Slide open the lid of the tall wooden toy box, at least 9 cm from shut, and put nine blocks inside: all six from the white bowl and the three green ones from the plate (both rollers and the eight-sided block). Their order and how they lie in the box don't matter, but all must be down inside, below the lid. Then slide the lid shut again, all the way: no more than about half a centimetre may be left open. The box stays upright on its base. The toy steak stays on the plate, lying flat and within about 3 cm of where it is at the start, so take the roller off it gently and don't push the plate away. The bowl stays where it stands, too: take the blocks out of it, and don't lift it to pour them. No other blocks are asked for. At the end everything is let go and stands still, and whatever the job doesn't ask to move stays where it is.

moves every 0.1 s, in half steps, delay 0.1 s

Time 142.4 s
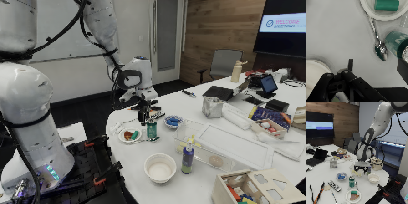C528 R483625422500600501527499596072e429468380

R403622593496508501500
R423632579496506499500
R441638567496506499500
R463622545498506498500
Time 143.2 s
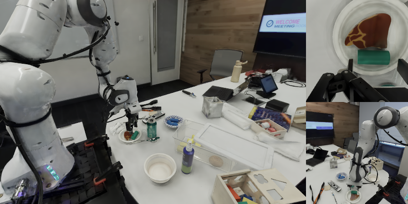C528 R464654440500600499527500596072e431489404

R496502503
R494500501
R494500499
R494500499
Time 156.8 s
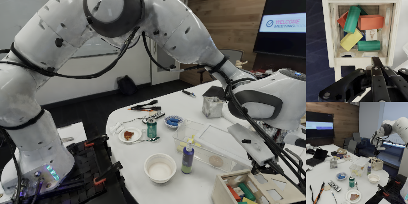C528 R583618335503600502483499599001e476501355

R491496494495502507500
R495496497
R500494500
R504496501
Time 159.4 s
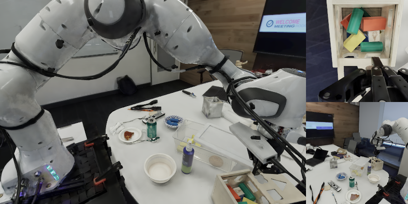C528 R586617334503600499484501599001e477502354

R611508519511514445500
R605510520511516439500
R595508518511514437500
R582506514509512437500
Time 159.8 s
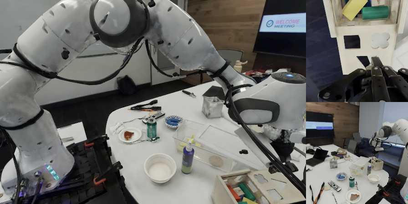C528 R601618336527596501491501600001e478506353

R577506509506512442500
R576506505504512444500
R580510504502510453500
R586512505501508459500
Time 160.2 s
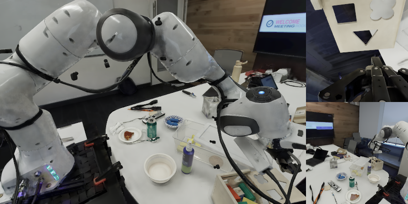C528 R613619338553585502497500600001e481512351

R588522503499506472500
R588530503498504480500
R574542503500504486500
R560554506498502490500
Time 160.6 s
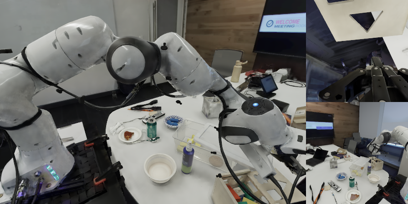C528 R623622339563578500500499600001e483524350

R540560509499500494500
R526558510
R518550509
R513542506
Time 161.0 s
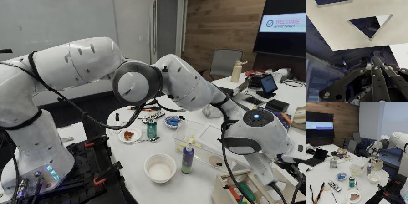C528 R628631339564577500501499600001e484538350

R509524503
R504510501
R487500496
R470494491
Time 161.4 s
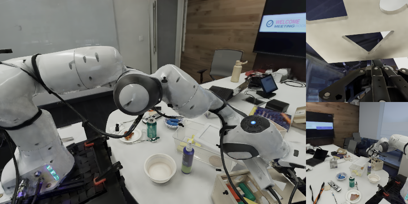C528 R628636340565576500501499600001e484544349

R447492485499496504500
R426492483498492511500
R412490485496486523500
R405490489496482533500
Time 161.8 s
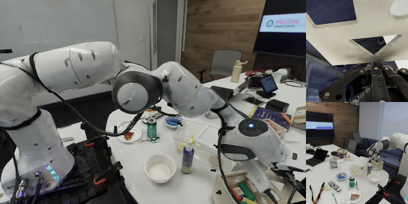C528 R625636337564577501500499600001e484539348

R399492492495478541500
R397494492496476545500
R390496487494478544500
R386498486493480540500
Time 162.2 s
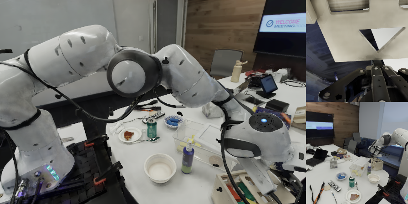C528 R616635335551586506491499600001e484527346

R390498487493484528500
R397498492495488519500
R408496494496492513500
R416494499497494509500
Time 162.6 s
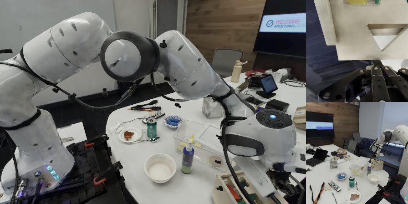C528 R605636332539592506485499599001e483518346

R436492503499494504500
R450490507
R463488507
R470488505
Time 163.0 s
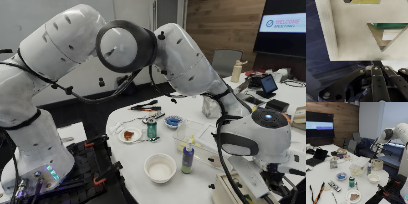C528 R600636332537593506484500599001e482514346

R474488505
R478490504
R478492504
R480498502
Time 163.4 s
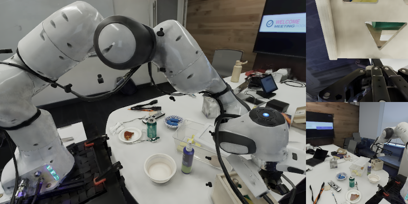C528 R599635333538592506483500598001e481512345

R482504499
R487508498
R494508499
R498508500
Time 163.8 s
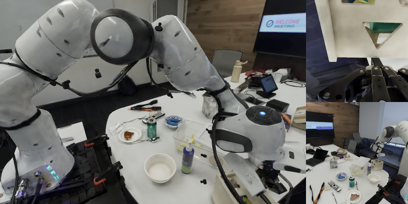C528 R597634333537593507483500598001e480510345

R502506500
R504504499
R506502499
R506502499
R506502499
R506502499
R506502499
R506502499
R506502499
R506502499
R506502499
R504502499
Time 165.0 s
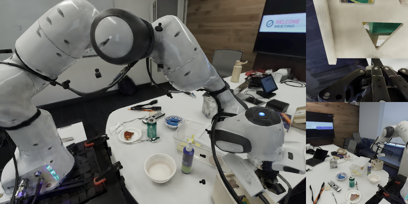C528 R596635333537593507483500598001e480510345

R504502499
hold
hold
hold
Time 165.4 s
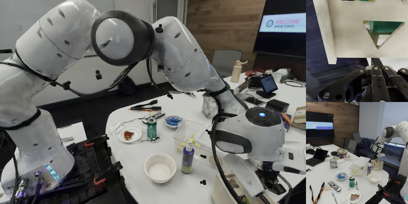C528 R597635333537593507483500598001e481510345

hold
hold
R507482503500502502516
R517464503500502502516
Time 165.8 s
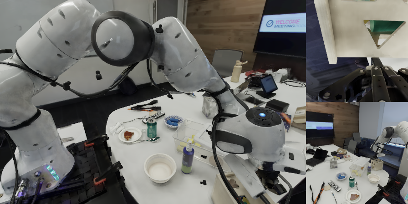C528 R597635333537593507483500598002e481510345

R515428505500502502540
R510398508500500502533
R496376509499500504540
R481364507499500504540
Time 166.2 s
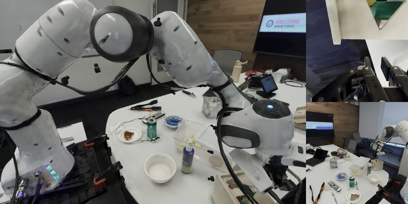C528 R602626332539592507483500599028e480508346

R468384504499500506540
R458408503499500508540
R454448502499500508537
R456476502497500509528
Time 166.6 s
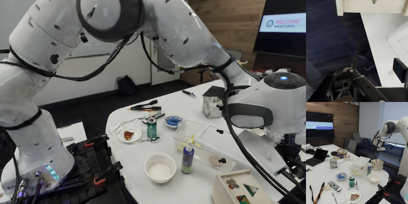C528 R603609333540591507483500599065e476499347

R460492501497500509518
R464498502497500509509
R468496502497500507500
R472494503497500507500
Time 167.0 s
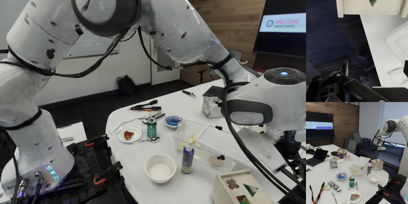C528 R601608333539592507483499599088e475497347

R476492502
R482492503
R488494502
R494498499
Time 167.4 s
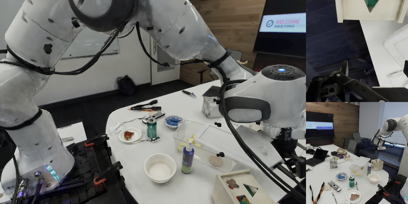C528 R599607333537593506483500599088e473494348

hold
R504504499
R506504499
R506502501
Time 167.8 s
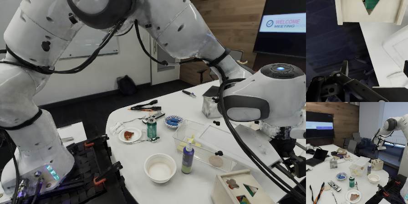C528 R597607333537593506483500599088e473493348

R506502501
R506502501
R506502501
R506502501
R506502501
R506502499
R506502499
R506502499
R506504499
R504504499
R504504499
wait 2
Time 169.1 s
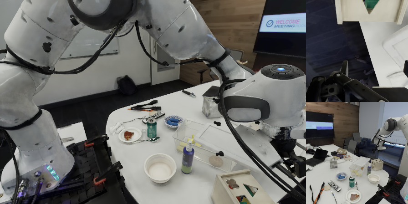C528 R598608333537593506483500598088e473494348

hold
hold
hold
hold
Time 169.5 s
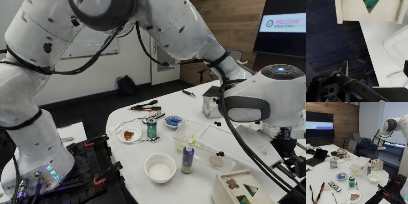C528 R598608333537593506483500598088e473494348

hold
hold
hold
hold
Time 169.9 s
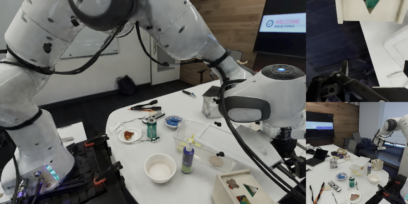C528 R598608333537593506483500599088e473494348

hold
hold
hold
hold
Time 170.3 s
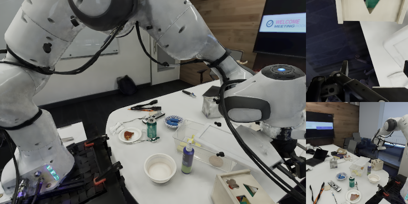C528 R598608333537593506483500599088e473494348

done
